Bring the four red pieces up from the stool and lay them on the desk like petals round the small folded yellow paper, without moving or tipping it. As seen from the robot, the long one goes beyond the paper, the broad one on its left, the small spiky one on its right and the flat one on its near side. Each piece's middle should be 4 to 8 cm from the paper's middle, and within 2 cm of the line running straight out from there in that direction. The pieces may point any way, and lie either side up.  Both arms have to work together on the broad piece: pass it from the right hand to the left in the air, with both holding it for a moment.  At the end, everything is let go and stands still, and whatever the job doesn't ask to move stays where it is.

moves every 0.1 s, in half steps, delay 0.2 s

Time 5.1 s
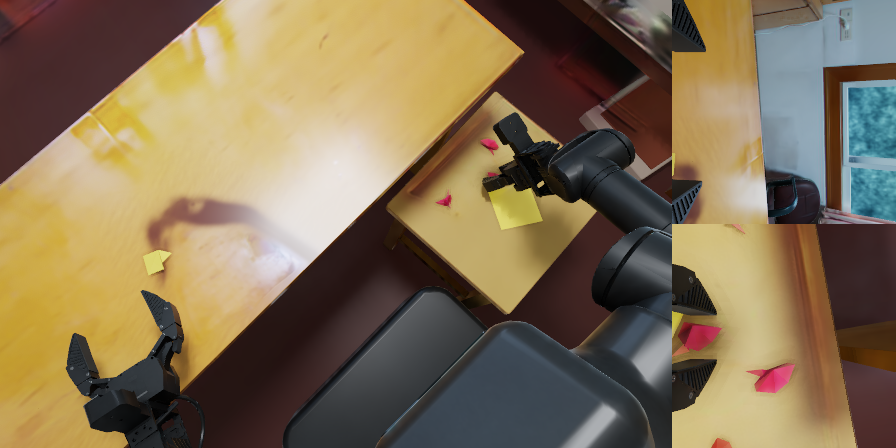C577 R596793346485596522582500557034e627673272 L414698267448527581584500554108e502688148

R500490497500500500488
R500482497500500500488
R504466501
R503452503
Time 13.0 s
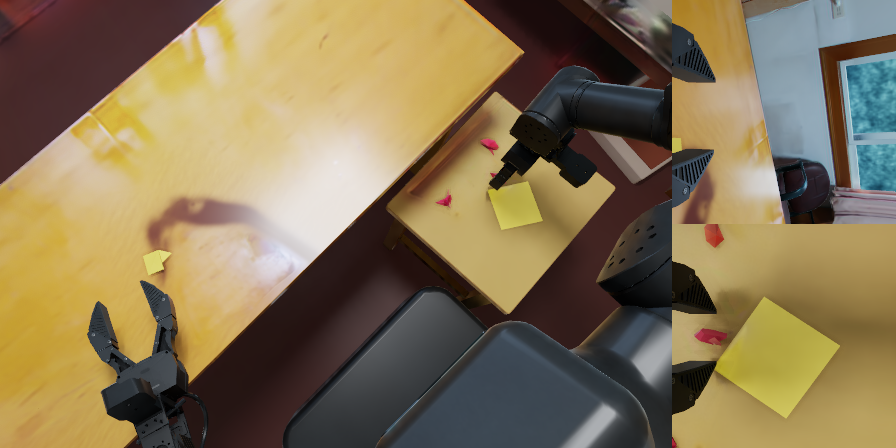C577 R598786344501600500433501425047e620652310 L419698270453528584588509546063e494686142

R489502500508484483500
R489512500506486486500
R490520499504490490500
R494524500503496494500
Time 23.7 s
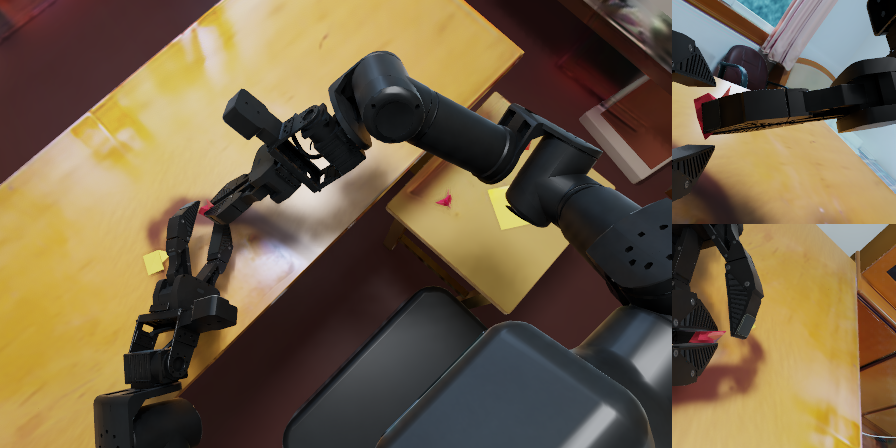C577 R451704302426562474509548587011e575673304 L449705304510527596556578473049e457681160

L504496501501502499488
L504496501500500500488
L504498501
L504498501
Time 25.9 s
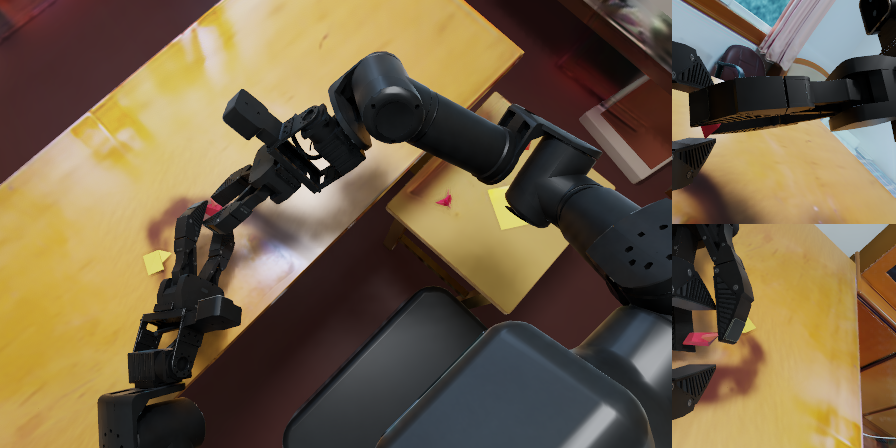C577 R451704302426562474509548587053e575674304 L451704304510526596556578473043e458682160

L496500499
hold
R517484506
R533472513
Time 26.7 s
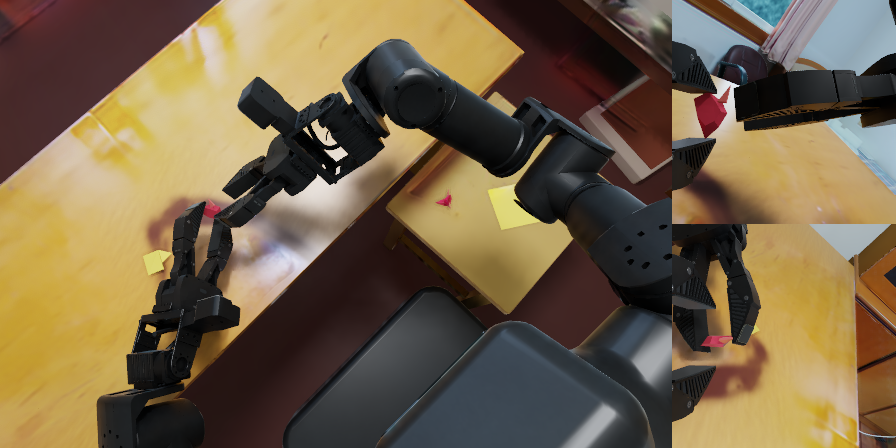C577 R458697303426562473509549587055e580673305 L450704304510527596556578473043e458681159

R613532525504526479500 L483500472489496494490
R619542522503530477500 L476498470483494492490
R622552513501530476500 L467494471479492490490
R622554513503532477500 L459496471473490490490
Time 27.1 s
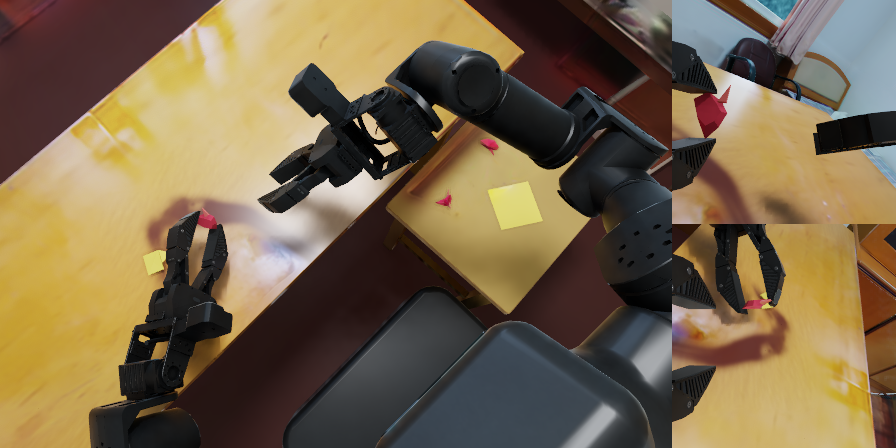C577 R478698309430570486527545585055e596670305 L447705299509532594559574469043e457680156

R623550506501530476500 L455496466469486489490
R626548506500526475500 L450494462469484489490
R625546508501526476500 L453494462469486492490
R626546509501526473500 L452496464467486493490
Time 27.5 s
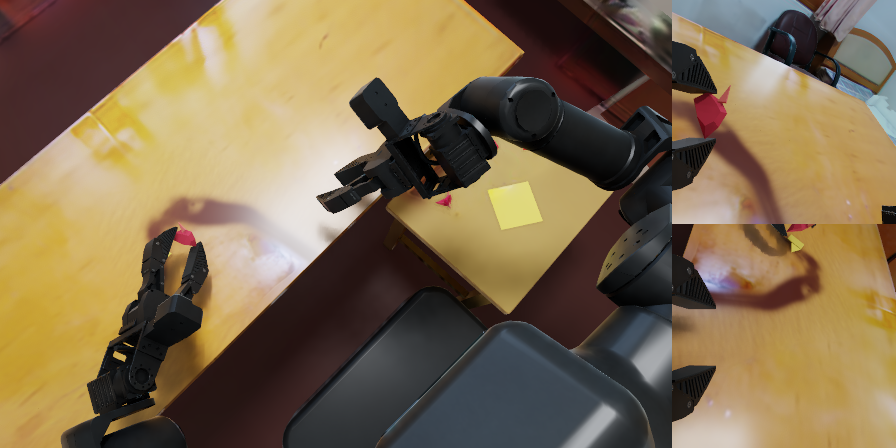C577 R502707312440580501552538577055e615668297 L438707292504552585568561459043e453677154

R625548510498526473500 L453498468466484495490
R622548516500526475500 L457500472466484495490
R618554520501530476500 L462504476466486497490
R613560525503532475500 L460506478465486499490
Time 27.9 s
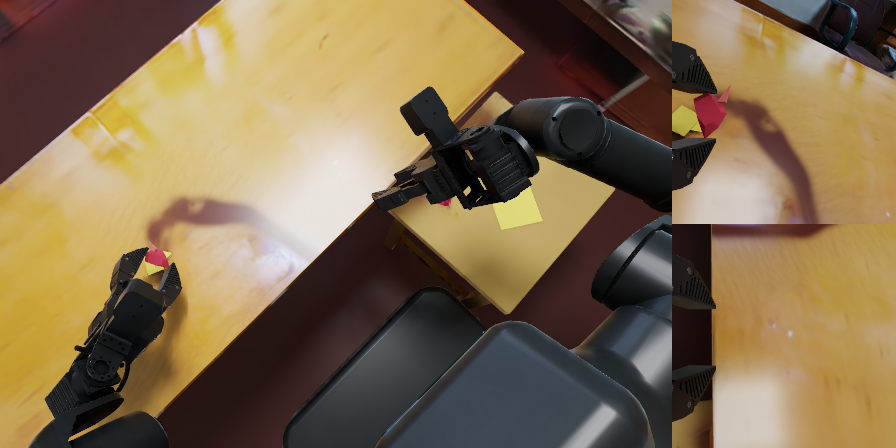C577 R526716315457589512571526565055e629664287 L427708283498572569577545455043e447673158

R605568530506536477500 L465512479465486499490
R599576539506538480500 L465514482463486500490
R592580540506540483500 L469522483463488500490
R588580548510540484500 L472526486465490502490
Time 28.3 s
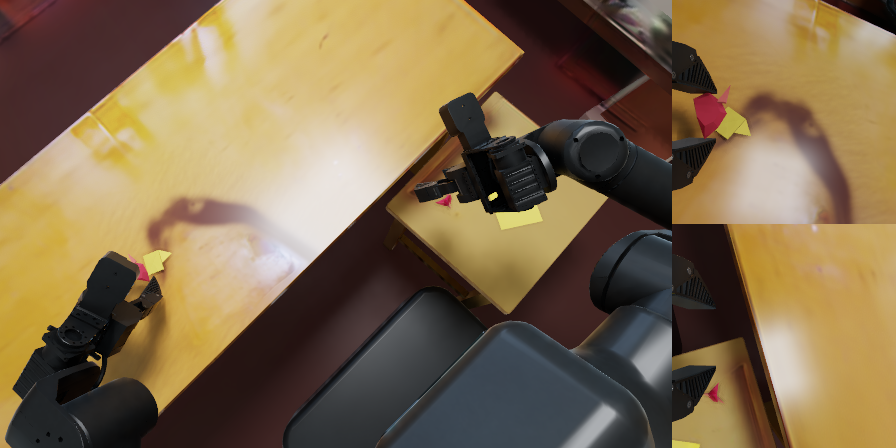C577 R548728322476594523588511546055e636664275 L419710277493588547583531453043e438667168

R580582550511538489500 L476530487467490502490
R577584553513540490500 L480528489470492502490
R573582558514540491500 L486526492476494502490
R565580562514538494500 L489524494482494502490
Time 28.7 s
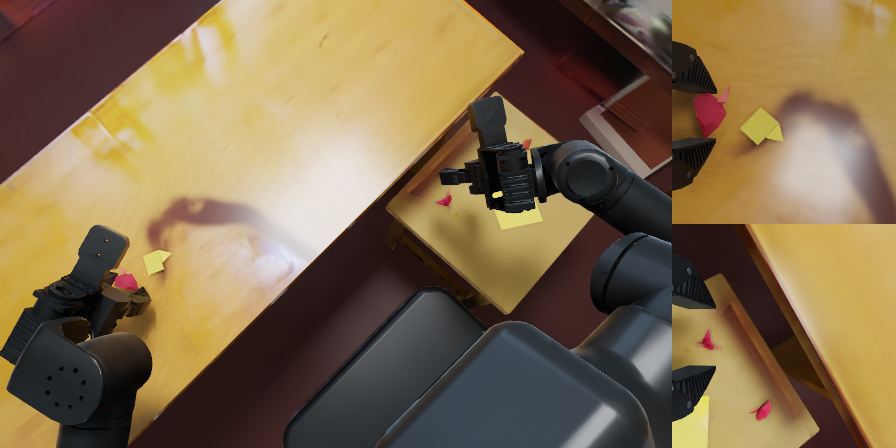C577 R566744334494593537598499520055e634668264 L414715273490597523587520454043e433660180

R564578569516536496500 L493524496484496502490
R563576573518534496500 L493524496487498501490
R560574573520532497500 L496522496492498500490
R557574573520532500500 L497520497494498500490
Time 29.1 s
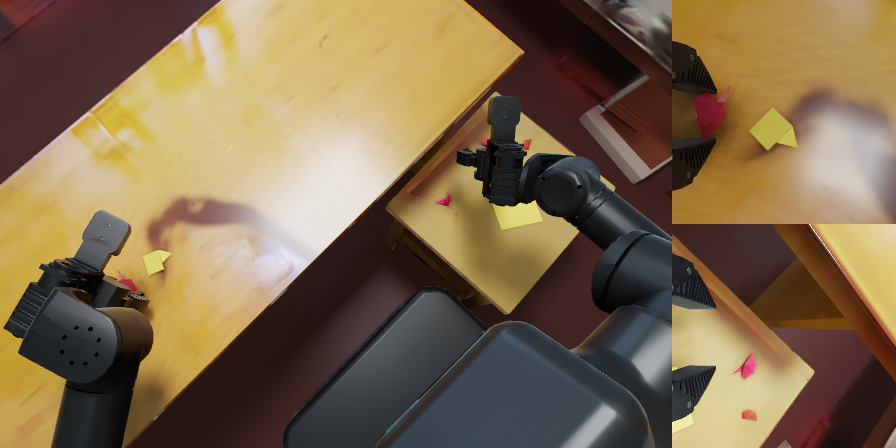C577 R580760349509587548600494492055e627675259 L412720272488599510588515455043e432657187

R549572565518528501500 L500516500
R541570558516524501500 L500512500
R529564542510516501500 L503508500
R520556531507512501500 L503504500
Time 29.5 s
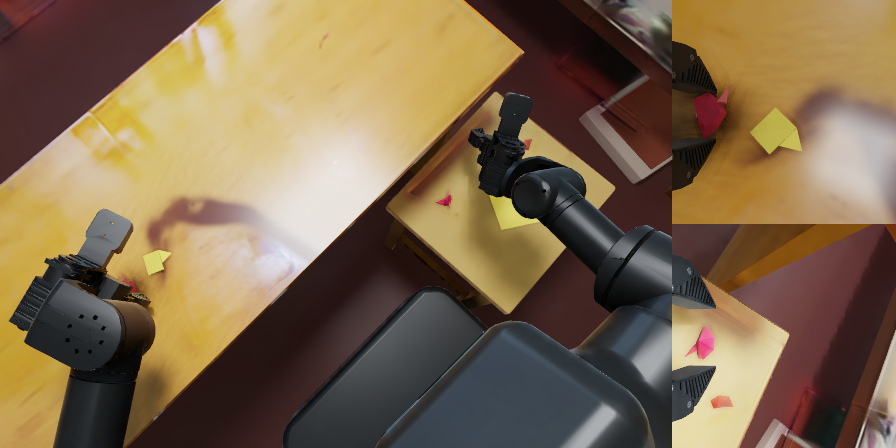C577 R592774364520579557595498470055e616682261 L411723271488599507589514456043e432658190

R511544517504506499500
R503534506
R499518501
R500506500 Le496492504
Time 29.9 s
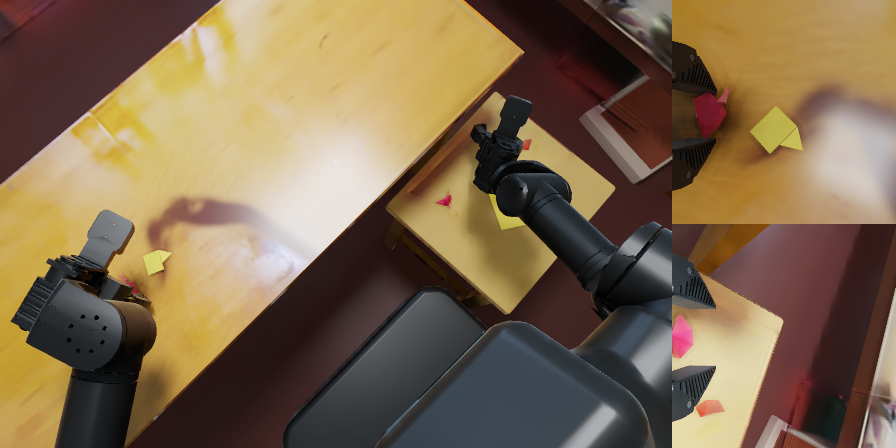C577 R596784370524577560593500463055e607685266 L411724271488599507589514456043e432658189

Le496492504
hold
hold
hold
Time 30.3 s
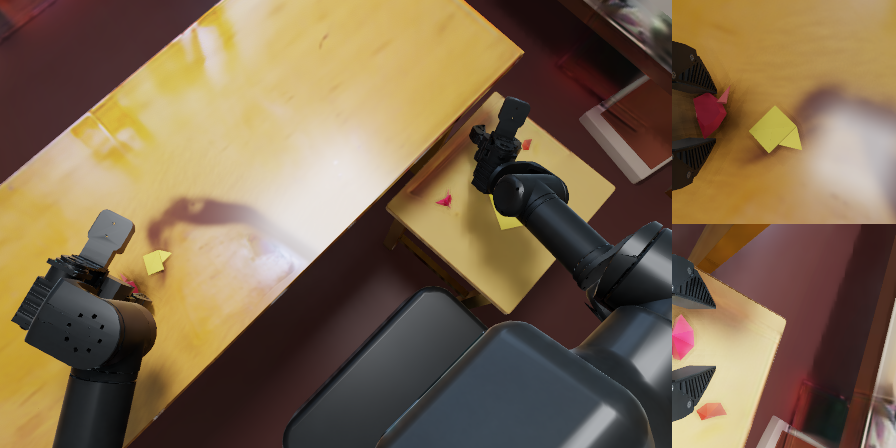C577 R596785370524577559593499463055e606686267 L411724271488599507589514456043e432657190

hold
hold
hold
hold
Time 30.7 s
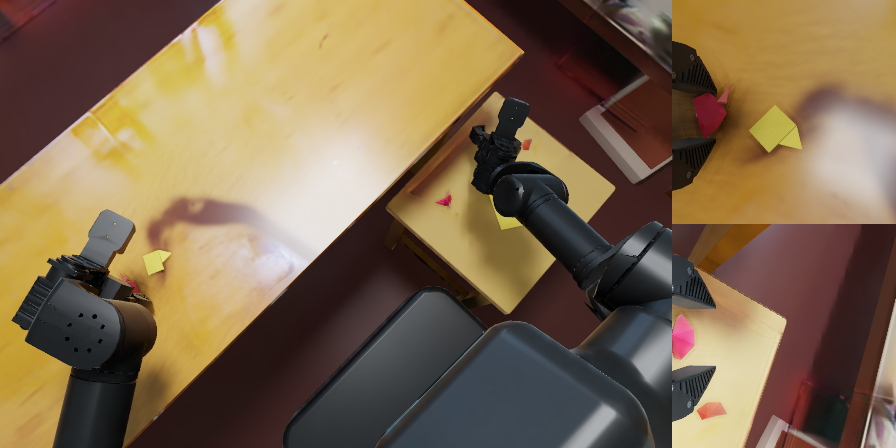C577 R596785370524577559593499464055e606686267 L411724271488599507589514456043e432657190

R500512497501502501510 L500500500499500501515
R500522494501504501510 L500500500499500501515
R499528490499502501508 L497482500504500496512
R499524496 L494462497508502491505
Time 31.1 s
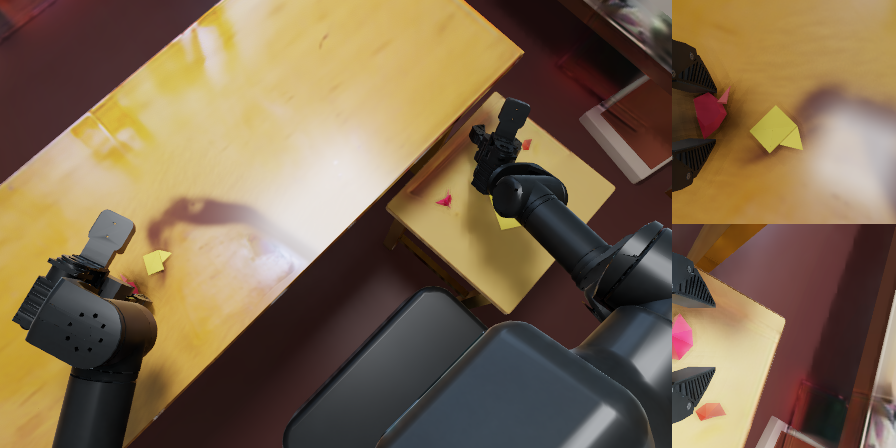C577 R596787370524576560593500463059e605686267 L411724271488599506589514456048e432657189

R501518499 L479450490521502484500
R499516499 L473450485530502476500
R497510500e502496516 L456448471535500473500
R499504499e509496514 L450448465538500473500
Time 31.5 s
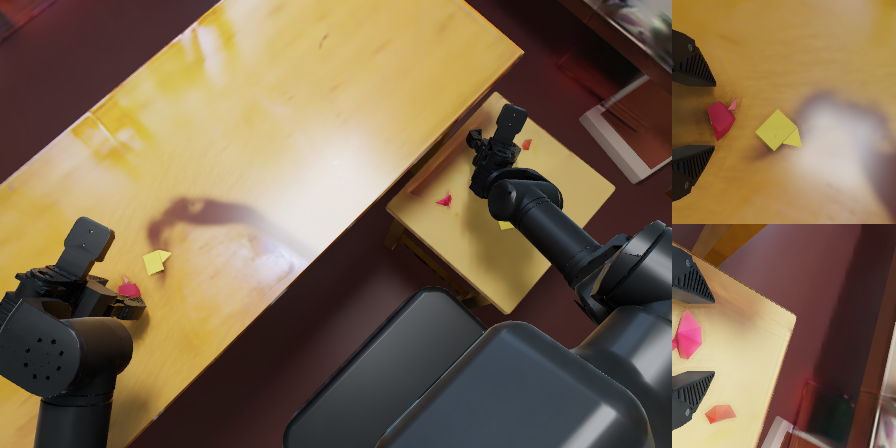C577 R596791369524577560593500462065e602686268 L410717270498599517589510455056e430656182

L440452452538498473500
L439458448538498473500
L446466452534498477500
L457476458528498480500
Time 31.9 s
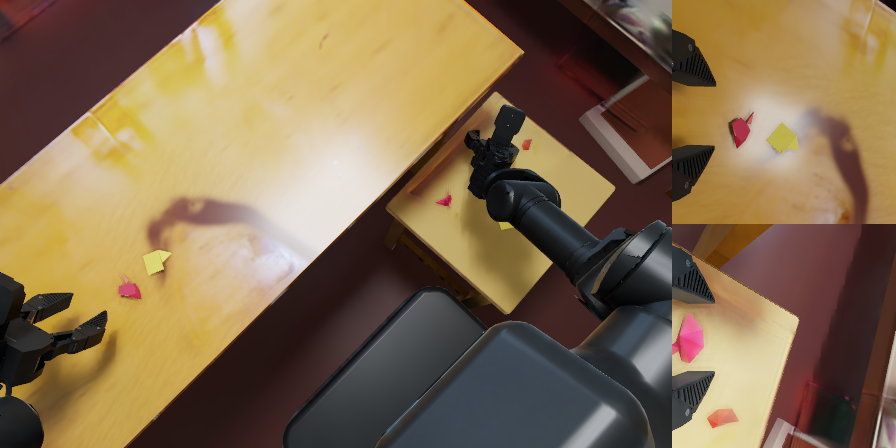C577 R595792369524577560593500463065e603686270 L401706263519588543589503454056e431656165

L467482465523500483500
L469486466518498487500
L474490475511498491500
Re507496510 L476496476506498494500
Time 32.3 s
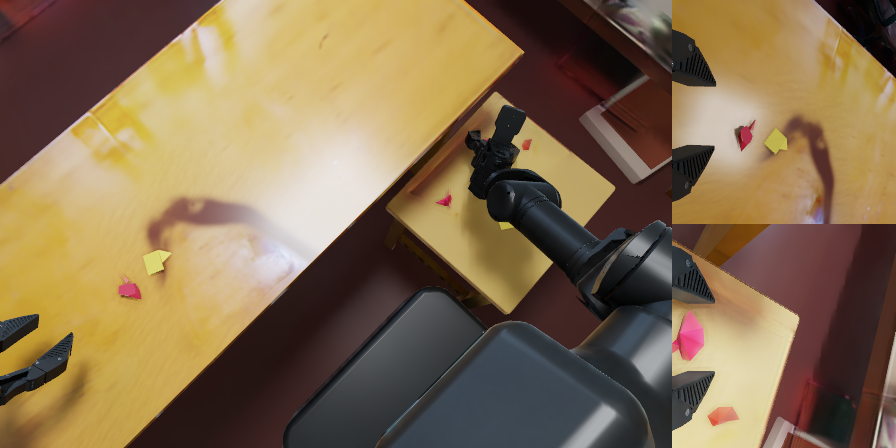C577 R596792369524577560593500462065e603686270 L394700256530574560589501454056e433656158

Re507496510 L487496487
L493498496
hold
hold
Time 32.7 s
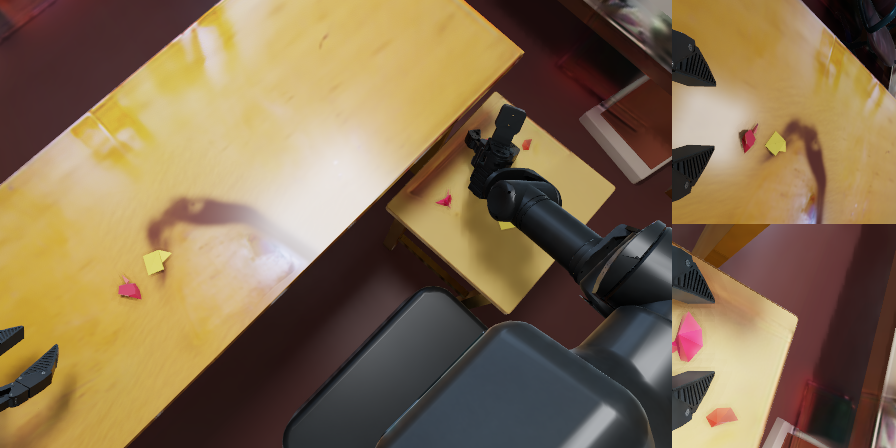C577 R596792369524577560593500463065e604685271 L390699252532571563589500455056e433656157

hold
R497502497500500500467
R497500500500500500467
R499500501500500500475
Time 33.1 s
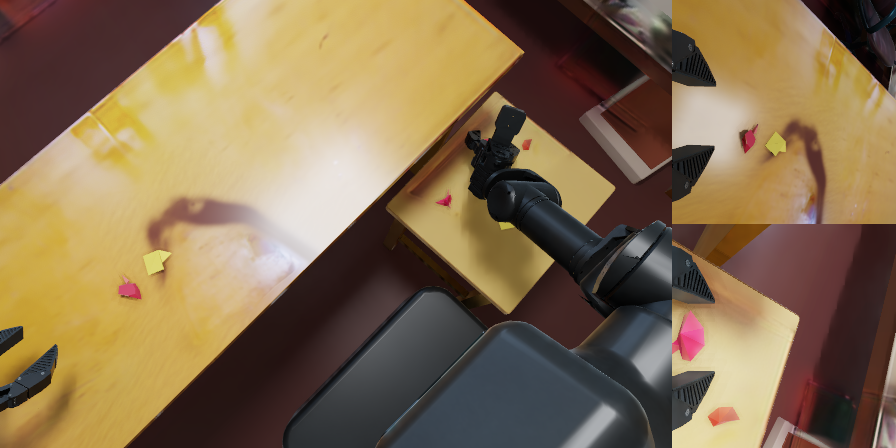C577 R596792369524577560593500462061e604685271 L390699252532571563589499455056e433656157

R497500500500500500487
R497490500500500500487
R497482497500500500487
R499464501
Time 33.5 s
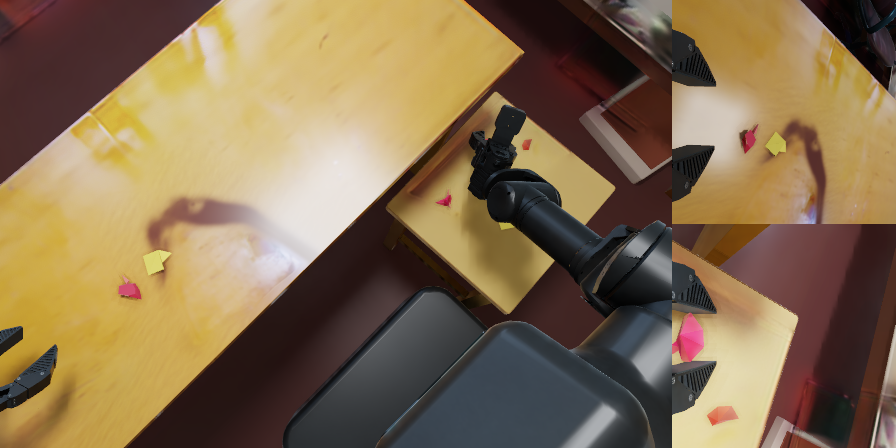C577 R596791369524576560593500462046e605685270 L390699252532571563589499455056e433656157

R501450504
R501464507
R501488504
hold
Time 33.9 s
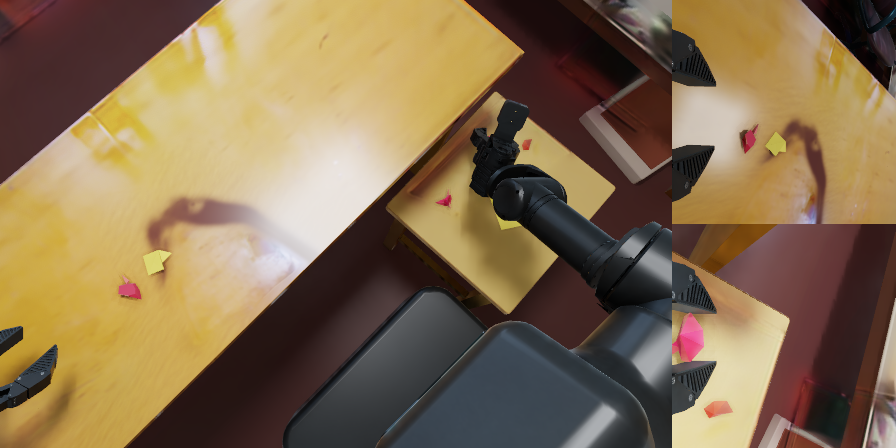C577 R595785369524577560593500462046e609684268 L390699252532571563589499455056e433656157

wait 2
R499482499497500500490
R499464496
R494440489493492499490
R490428473486488497490
